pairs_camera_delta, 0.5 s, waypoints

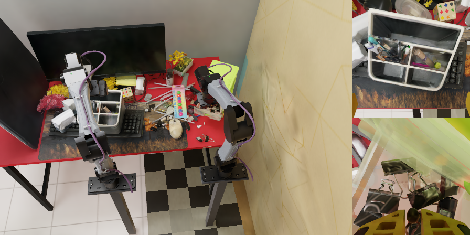R 156 -64 1423, 13 30 94, 97 -22 -7, 9. L -353 -103 1248, -3 13 99, 99 -10 5, 93. Camera 1265, 0 -58 -82

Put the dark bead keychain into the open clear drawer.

R: position x=+1 y=-4 z=-2 rotation rx=+1.4 ry=-0.3 rz=+0.2 grip=-9 | L: position x=+0 y=+0 z=+0 grip=+1
